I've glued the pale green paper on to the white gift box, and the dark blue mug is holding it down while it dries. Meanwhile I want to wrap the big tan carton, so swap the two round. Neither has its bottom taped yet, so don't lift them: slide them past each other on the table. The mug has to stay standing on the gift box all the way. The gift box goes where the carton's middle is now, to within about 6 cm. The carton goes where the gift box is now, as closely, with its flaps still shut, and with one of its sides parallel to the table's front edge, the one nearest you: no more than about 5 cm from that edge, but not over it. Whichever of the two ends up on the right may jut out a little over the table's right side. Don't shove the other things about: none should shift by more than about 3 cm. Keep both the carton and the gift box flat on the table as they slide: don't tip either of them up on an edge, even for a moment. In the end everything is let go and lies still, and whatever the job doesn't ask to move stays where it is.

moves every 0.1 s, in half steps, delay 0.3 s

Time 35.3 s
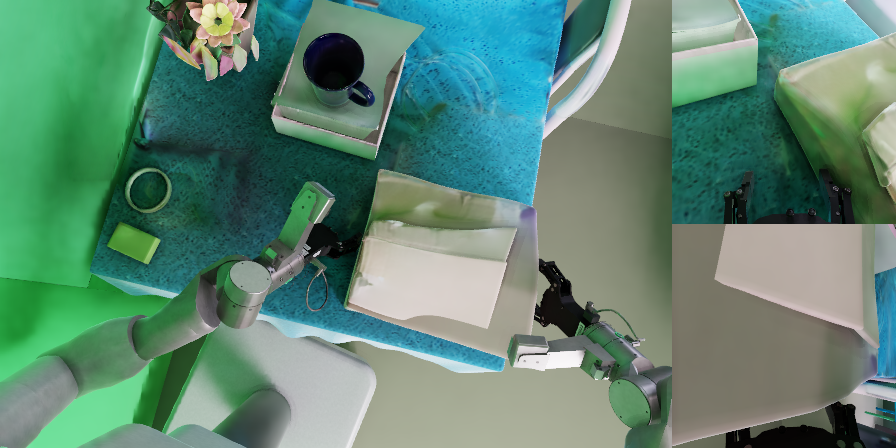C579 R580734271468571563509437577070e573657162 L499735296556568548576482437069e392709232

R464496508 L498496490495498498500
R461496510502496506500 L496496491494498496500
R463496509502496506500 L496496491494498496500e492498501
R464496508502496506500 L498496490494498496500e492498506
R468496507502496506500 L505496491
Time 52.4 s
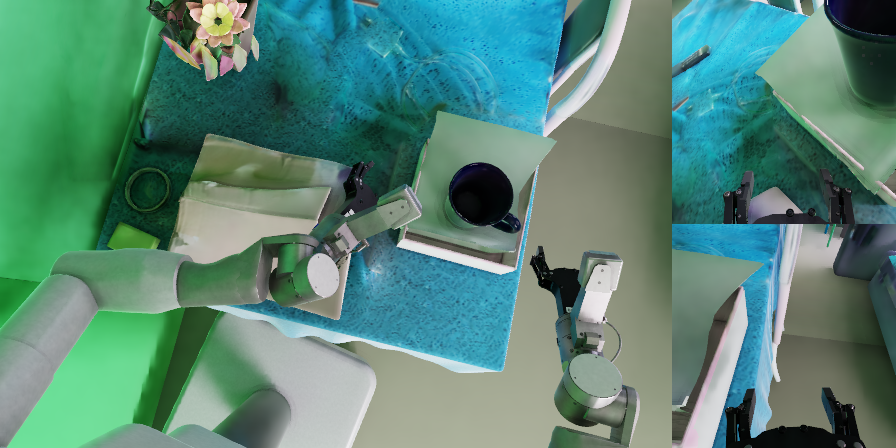C579 R595724283517559579598491485070e559682154 L516719311548560564559532426070e407691265

R527430493507502497500 L491432504499488481500
R517464493 L494464502500494489500
R513486495 L500488500
R507500495
R507500495e496506502
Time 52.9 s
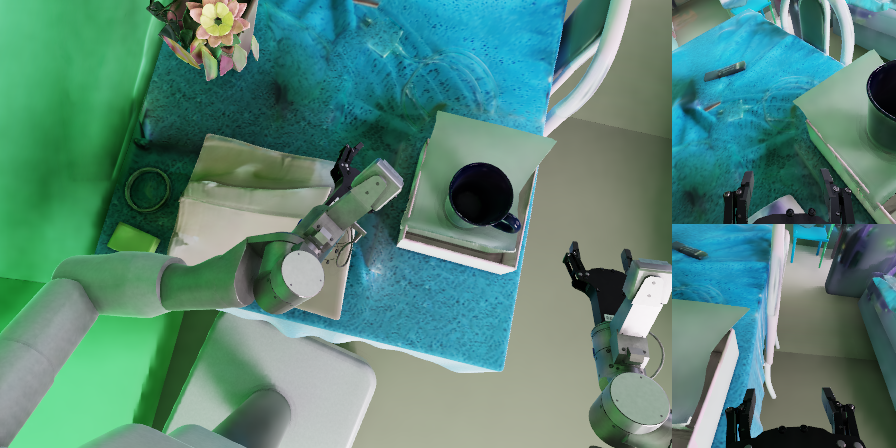C579 R600707282519553583598491483070e561678151 L513701314549552570571523434070e406693264

R507500495
R506498498
R506500498
R506500498
R504498498
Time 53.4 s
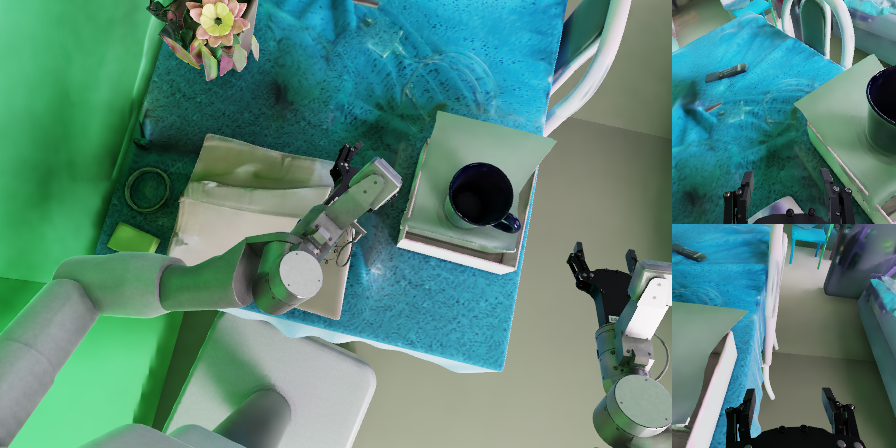C579 R601706281519553583598491483070e561679151 L513700314549551571572523434070e406693264

hold
hold
hold
hold
hold
hold
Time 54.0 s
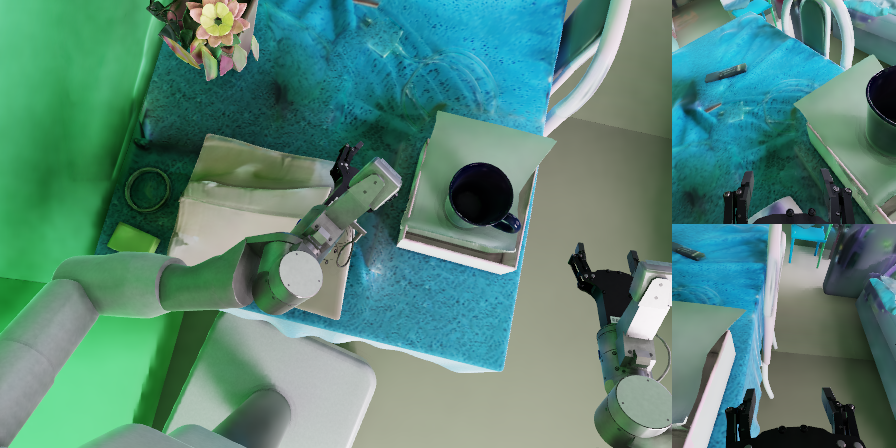C579 R601706281519553582598491483070e561679151 L513700314549551571572522434070e406693264

hold
hold
hold
hold
hold
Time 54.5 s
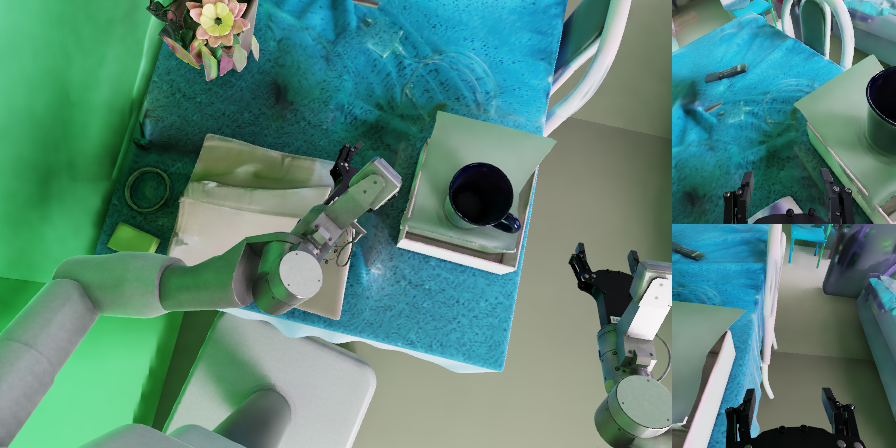C579 R602706281519553582598491483070e561679151 L513700314549551571572522434070e406693264

hold
hold
hold
hold
hold
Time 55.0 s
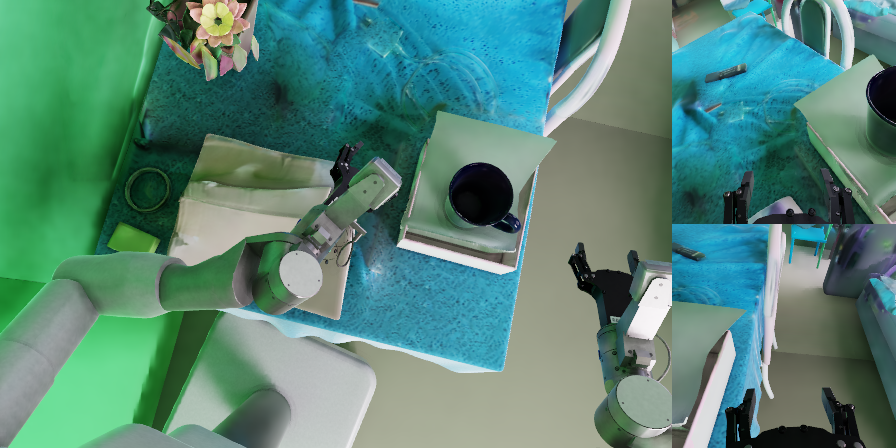C579 R601706281519553582598491483070e561679151 L513700314549551571572522434070e406693264

done
